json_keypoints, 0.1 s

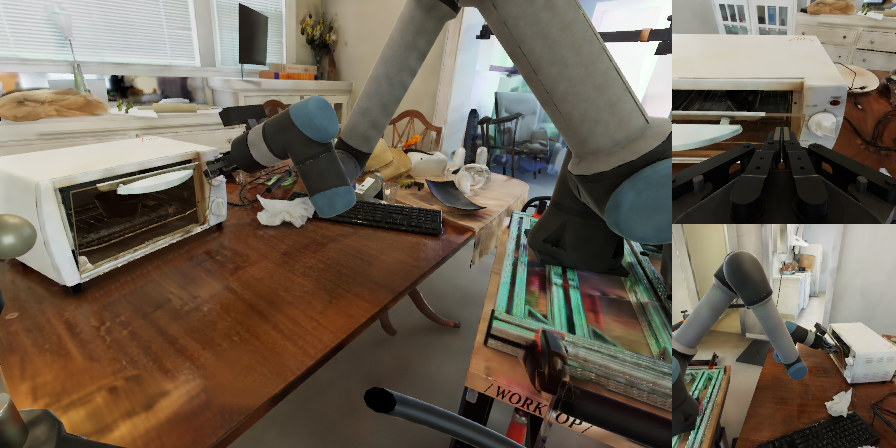R 714 85 171, 86 -19 -46, -22 -98 0, 1. Camera 287 674 374, 23 -88 -41, -96 -28 4
{"arm": {"points": [610.5, 108.2, 226.8, 716.6, 95.8, 171.1, 712.0, 75.0, 171.1]}}

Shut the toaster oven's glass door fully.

{"arm": {"points": [619.7, 104.8, 231.5, 726.2, 91.7, 176.8, 721.9, 72.1, 176.8]}}
